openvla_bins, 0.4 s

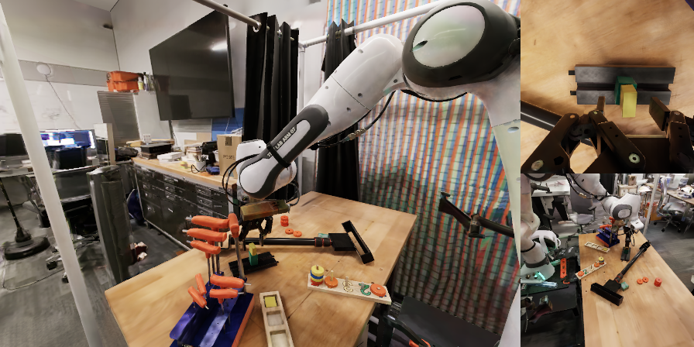R -24 237 695, 3 97 24, -92 12 -36, 52. Camera 474, -2 -97 -24

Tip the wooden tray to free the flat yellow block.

128 128 128 128 129 128 243
